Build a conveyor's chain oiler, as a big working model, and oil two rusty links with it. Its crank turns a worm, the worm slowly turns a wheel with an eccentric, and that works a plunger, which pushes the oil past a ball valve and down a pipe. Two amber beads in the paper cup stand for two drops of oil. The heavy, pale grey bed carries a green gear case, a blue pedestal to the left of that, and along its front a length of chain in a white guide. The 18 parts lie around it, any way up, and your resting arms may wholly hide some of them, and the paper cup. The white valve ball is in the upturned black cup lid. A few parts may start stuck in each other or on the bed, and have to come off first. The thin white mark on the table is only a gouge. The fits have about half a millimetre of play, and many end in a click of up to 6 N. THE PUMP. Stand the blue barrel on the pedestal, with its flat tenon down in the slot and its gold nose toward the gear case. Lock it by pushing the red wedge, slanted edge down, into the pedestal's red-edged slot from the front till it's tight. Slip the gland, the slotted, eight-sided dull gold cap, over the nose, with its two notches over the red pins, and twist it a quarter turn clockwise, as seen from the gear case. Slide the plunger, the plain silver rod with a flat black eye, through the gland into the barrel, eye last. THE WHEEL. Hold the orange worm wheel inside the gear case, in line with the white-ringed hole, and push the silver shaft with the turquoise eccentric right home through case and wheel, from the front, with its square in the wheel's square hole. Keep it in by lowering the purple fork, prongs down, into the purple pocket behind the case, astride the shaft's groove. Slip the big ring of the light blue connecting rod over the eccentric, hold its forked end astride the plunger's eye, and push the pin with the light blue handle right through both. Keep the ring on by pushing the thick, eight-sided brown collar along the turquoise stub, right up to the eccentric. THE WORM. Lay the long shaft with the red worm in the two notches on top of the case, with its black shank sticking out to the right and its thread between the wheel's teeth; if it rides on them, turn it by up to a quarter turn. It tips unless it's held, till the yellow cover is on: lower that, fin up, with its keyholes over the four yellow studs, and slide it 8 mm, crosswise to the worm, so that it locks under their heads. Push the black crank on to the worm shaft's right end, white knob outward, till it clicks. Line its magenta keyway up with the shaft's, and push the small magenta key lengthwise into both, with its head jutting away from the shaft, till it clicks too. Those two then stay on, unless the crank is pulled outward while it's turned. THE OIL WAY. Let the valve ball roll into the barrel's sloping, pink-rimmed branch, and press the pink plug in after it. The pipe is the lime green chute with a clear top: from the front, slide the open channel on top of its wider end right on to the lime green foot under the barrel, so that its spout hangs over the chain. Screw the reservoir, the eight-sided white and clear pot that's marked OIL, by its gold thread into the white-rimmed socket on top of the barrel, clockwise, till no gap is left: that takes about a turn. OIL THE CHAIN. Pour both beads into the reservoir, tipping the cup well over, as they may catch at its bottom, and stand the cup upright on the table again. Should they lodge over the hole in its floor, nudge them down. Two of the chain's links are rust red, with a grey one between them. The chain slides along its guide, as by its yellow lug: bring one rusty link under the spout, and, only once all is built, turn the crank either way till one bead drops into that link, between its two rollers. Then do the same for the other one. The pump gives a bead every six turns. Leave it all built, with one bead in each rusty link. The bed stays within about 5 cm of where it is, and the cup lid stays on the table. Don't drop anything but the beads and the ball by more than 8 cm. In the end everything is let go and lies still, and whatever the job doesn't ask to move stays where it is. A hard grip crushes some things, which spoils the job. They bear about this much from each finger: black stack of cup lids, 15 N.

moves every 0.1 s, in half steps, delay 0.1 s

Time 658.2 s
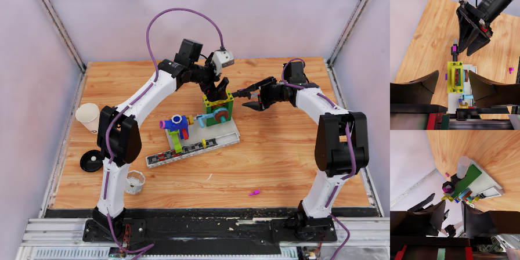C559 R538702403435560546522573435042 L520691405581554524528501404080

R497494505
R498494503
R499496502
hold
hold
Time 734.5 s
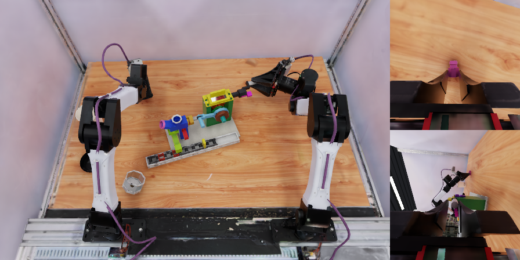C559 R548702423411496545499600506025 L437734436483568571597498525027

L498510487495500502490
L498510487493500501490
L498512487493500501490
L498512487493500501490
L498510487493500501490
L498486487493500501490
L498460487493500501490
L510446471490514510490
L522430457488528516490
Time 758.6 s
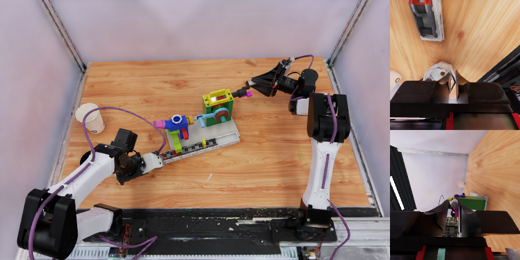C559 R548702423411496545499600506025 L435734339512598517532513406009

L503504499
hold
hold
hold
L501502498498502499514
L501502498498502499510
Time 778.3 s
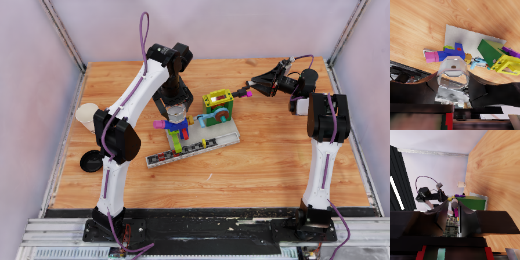C559 R548702423411496545499600506025 L478698383492599513587501548066

L498496499
L499494497
L499494497
L499494497
L499494497
L499494497
L499494497
L499496497
hold
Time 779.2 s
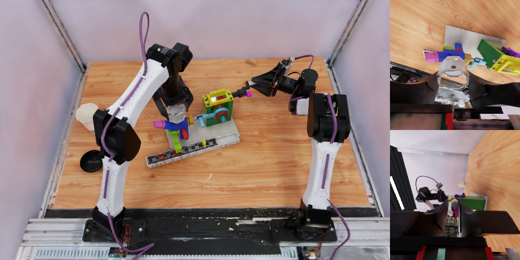C559 R548702423411496545499600506025 L478697384492599514588500548066

hold
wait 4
L501504498
L499504497
L499504497
L502502501
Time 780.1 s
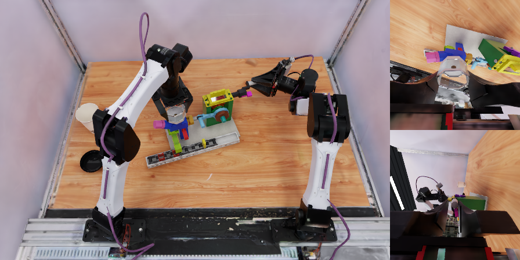C559 R548702423411496545499600506025 L477698383492599512588501548066

L502500504
L504502505
L504504505
L505506507
L505508507
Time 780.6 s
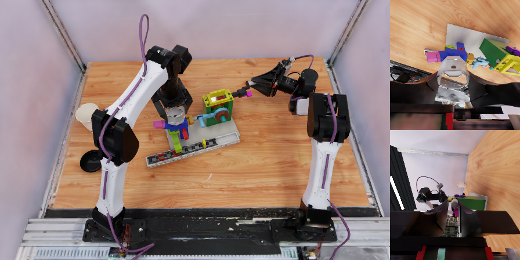C559 R548702423411496545499600506025 L477698382492599512588501548066

L505512507
L505514507
L505516507
L505520507
L505522507
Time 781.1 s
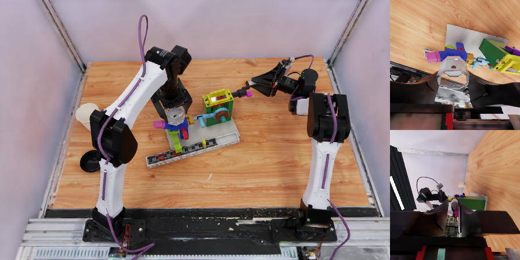C559 R548702423411496545499600506025 L477698382493599514588500548066

L505524507
L505524507
L505524507
L507524508
L507524508
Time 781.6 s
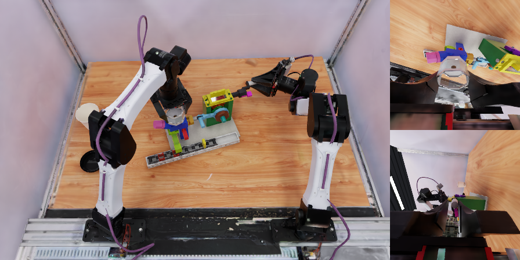C559 R548702423411496545499600506025 L477698382493599515588499548066

L505524507
L505524507
L505524507
L505522507
L505524507
L505522507
L505522507
L505522507
L505522507
L506520506
L507516504
L507514504
L508510502
L508506502
L508504502
L507504504
L509504505
L510504506
L511504509
L513504510
L515506511
L515506511
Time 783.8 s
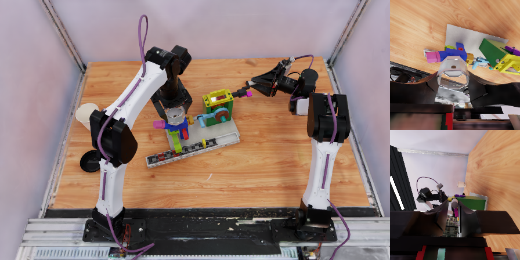C559 R548702423411496545499600506025 L477699382492599514588500548066

L513506510
L513506510501498498490
L513508510
L513508510
L513508510
L513508510
L513508510
L513508510
L513508510
L511508509
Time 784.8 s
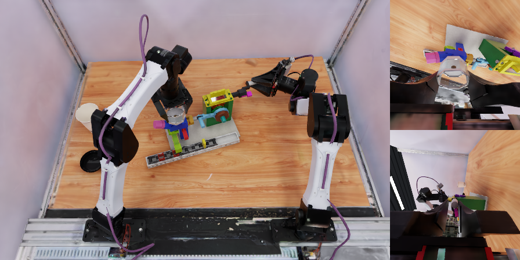C559 R548702423411496545499600506025 L477699383492599513588501548066

L511508509
L506496501
L505492503
L503492502
L503492502
L503492502
L503492502
L503492502
L503492502
L503492502
L503492502
L502498501
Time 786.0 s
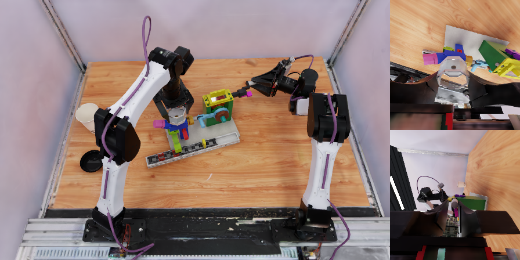C559 R548702423411496545499600506025 L478701383491599513587502549066

L501504498501502498490
L502508497
L502508497501520498490
L502508497501536498490
L502508497501550498490
L502508497501558498490
L502508497499562497490
L501508498499566497490
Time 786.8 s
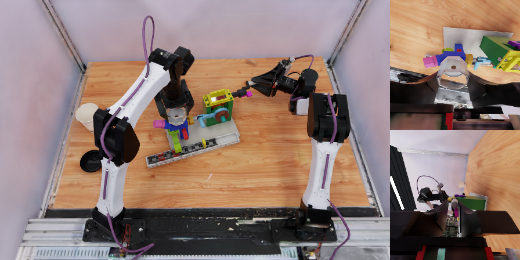C559 R548702423411496545499600506025 L478701383493599515595501532066

L502508497499568497490
L502508497499568497490
L502508497499568497490
L502508497499568497490
L502508497498568496490
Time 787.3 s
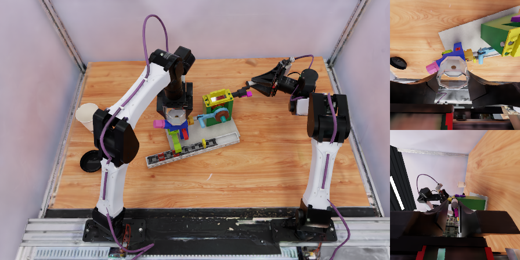C559 R548702423411496545499600506025 L478701383499599516600502498066

L501508498498568496490
L502508497498568496490
L502508497498568496490
L502508497499568497490
L502508497499570497490
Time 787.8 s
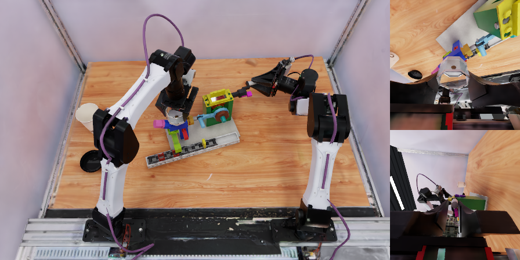C559 R548702423411496545499600506025 L478701383504599515593501465066

L502508497499570497490
L502508497498570496490
L502508497498570496490
L502508497498570495490
L502508497498570496490
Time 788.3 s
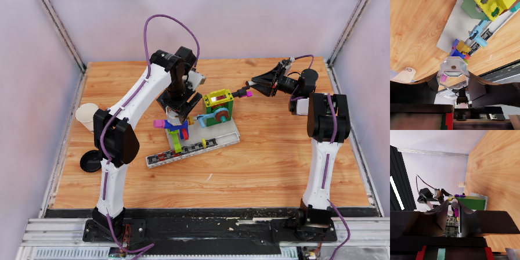C559 R548702423411496545499600506025 L478701383509599512576501434066

L503508495498570496490
L503508495498570496490
L503508495498570496490
L503508495496572495490
L503508495496572495490
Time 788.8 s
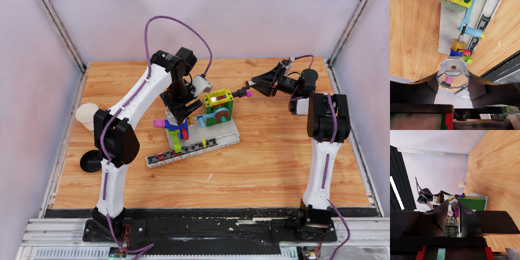C559 R548702423411496545499600506025 L478701384512599508549501413066

L500508496496572495490
L502508497496572495490
L503508495496572495490
L503508495497570498490
L502508497497570498490
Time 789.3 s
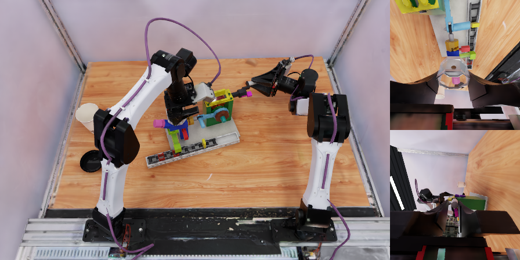C559 R548702423411496545499600506025 L478701384515599503515501401066

L502508497497570498490
L500508496495572497490
L500508496495572497490
L500508496495572497490
L502508497495572497490
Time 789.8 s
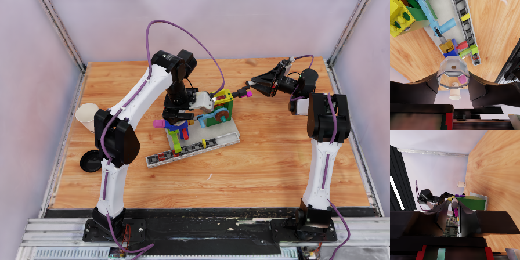C559 R548702423411496545499600506025 L478702384515599498480501402066

L502508497495572497490
L502508497493570496490
L503506495493554496490
L503506495493538496490
L503506495493524496490
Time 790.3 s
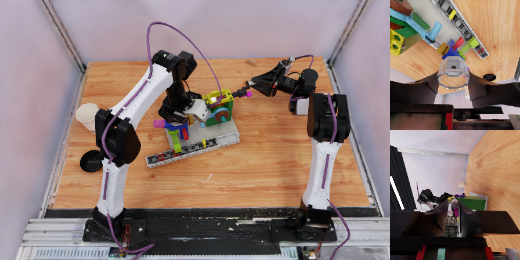C559 R548702423411496545499600506025 L478702384513599493450500413066

L503506495493518496490
L503506495493514496490
L503506495493512496490
L503506495495510497490
L502506497495506497490
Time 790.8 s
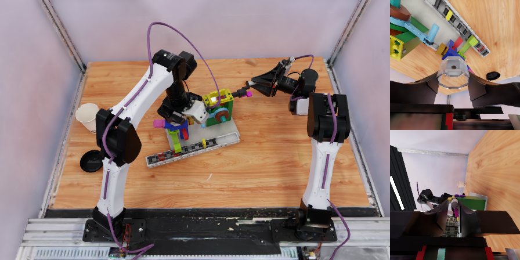C559 R548702423411496545499600506025 L478702384512599491444500417066

L502506497495502497490
L502506497
L502506497
L502506497
L502506497
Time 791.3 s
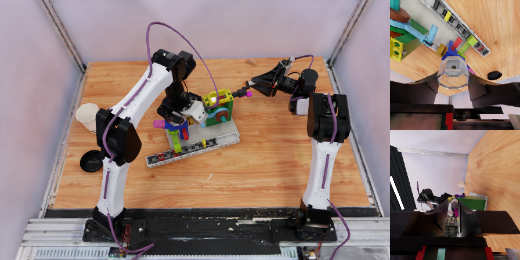C559 R548702423411496545499600506025 L478702384513599490442499419066

L502506497
L504504498500500500490
L503502499500502500490
L503502499500502500521
L503502499500502500520
L501500498501502503518
L485494494501502510500
L482490495501500510500
